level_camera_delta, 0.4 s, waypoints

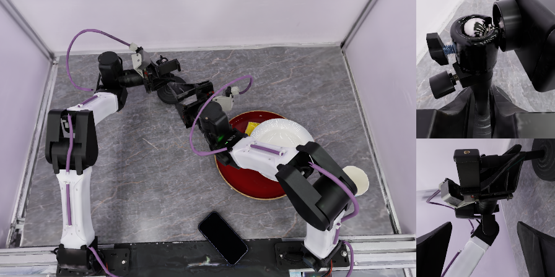R -99 676 424, -44 20 88, 9 98 -17, 86. L -136 759 549, 97 5 25, 25 3 -97, 15. Camera 848, -1 92 39, 100 1 0

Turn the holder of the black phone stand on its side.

R490494518504501505500 L501508494494503501485
